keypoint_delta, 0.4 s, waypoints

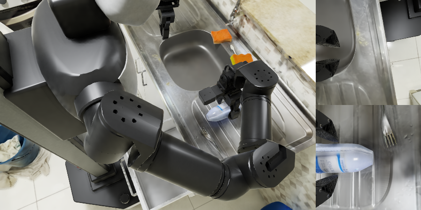R 284 784 386, 11 99 -2, -40 7 92, 72. L 26 718 753, -6 99 8, -21 -9 97, 22. Camera 819, 0 89 46, 100 0 0

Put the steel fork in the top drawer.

R499498501503499495498500506 L500500500499500505501501496
